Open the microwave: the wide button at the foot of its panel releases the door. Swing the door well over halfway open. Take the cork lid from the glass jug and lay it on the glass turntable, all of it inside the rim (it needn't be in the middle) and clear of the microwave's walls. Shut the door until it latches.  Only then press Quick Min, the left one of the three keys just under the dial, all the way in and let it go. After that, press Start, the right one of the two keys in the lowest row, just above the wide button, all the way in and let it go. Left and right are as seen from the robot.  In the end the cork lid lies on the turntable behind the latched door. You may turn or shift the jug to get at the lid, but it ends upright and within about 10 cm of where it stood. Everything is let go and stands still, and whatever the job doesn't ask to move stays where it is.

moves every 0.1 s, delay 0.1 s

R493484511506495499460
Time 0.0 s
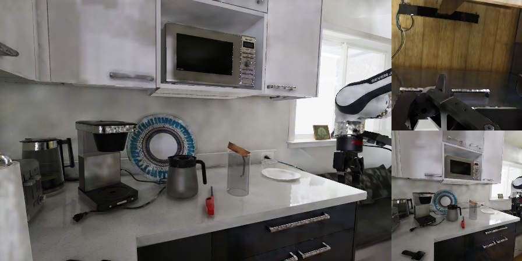C505 R636557405489596476411479459088e669466307

R486468523511490499460
R476448537519483497460
R471433545524478496460
R468426549528475495460
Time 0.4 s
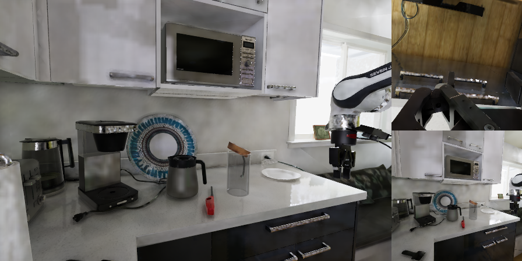C505 R631550411491598484415484449062e669466307

R467424550528473494460
R468424551529473494460
R468425552528473494464
R468426553528473493473
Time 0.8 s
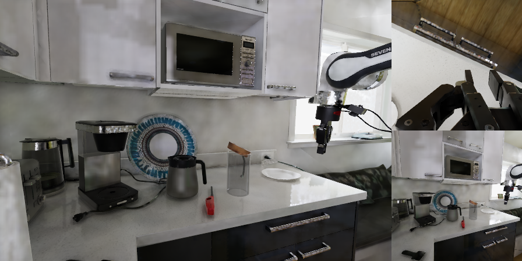C505 R620528425496599511431505428022e669466306

R467426554528473493483
R466427555527472493493
R464427556527472493500
R464427557527473492500
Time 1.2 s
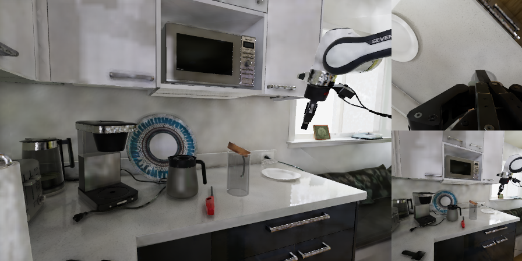C505 R610506439493592538453531417000e669465308

R463426557528473492500
R463425557528473492500
R462424557528473492500
R463423557528474492500
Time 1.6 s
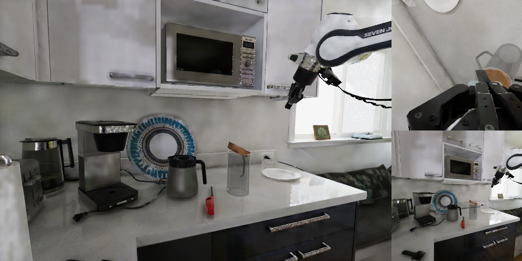C505 R599485453484579560477556420000e666465313

R464421558529474492500
R463421558529474493500
R462422557529474493500
R462429553526475494500
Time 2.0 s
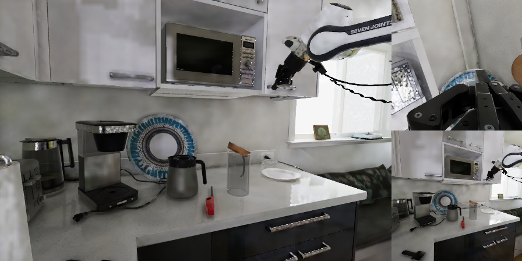C505 R589462467471560574500578437000e663464322

R463434550524477494500
R468450544520481494500
R471463539516484495500
R479477528511490496500
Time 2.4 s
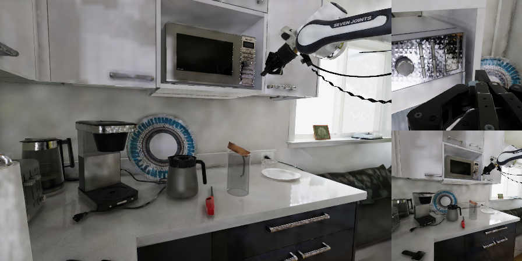C505 R580446479456546577516589457000e657465332

R486485519507494498500
R492489511505497499500
R495490506503498500500
R497491504503499500500
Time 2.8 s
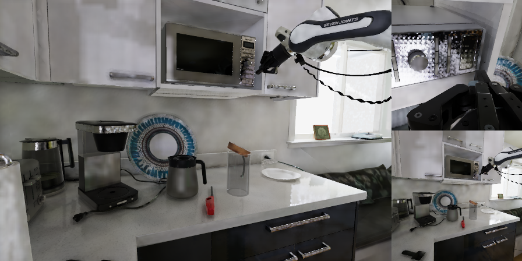C505 R576443484453543577521590463000e653466338

R497492504
R498495504
R498498503
R499499502
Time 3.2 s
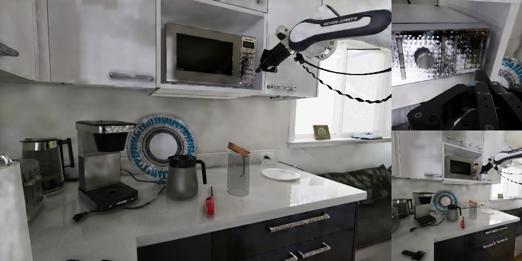C505 R576441485452541578521591465000e652466338

hold
hold
hold
hold
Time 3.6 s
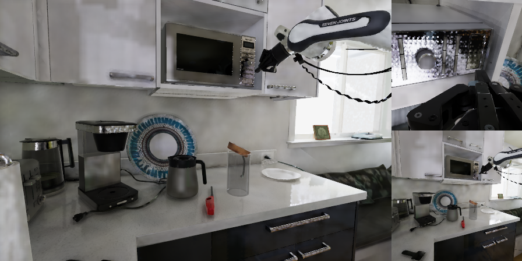C505 R576441485452541578521591465000e652466339

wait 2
R496506509500498500500
R491512519500496500500
R486519529501495500500
R483524537501495500500
R485520535501497499500
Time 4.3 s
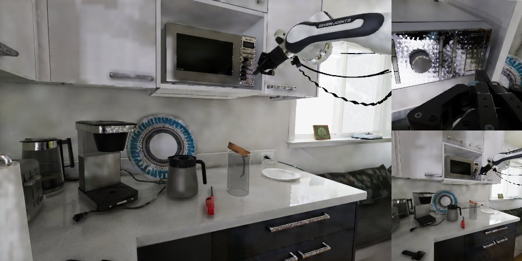C505 R573445489448541575522591466000e650467342

R489514530
R493505523
R495499518501499500500
R497496516
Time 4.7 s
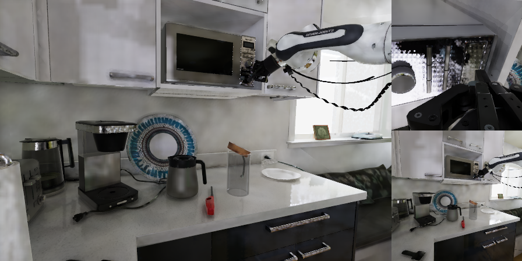C505 R569450497447541575523591467000e645470348

R498496515
R497501515
R496505515
R497505512
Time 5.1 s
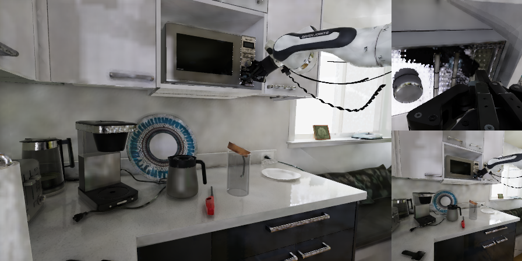C505 R568449500447539575523592468000e643472352

R499505509
R500503507
R501501506
R501501504
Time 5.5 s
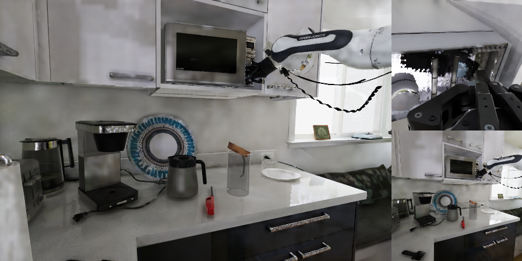C505 R568450502447540575523592468000e641473354

R501501504
R501500503
R501500503
R501500503
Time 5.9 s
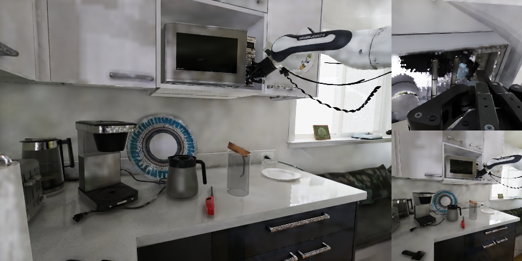C505 R568451502446541574524591467000e641474354

R501500503
R501500503
R501500503
R501500503
R501500503
R501500503
R503500495500495500500
R505499486500490500500
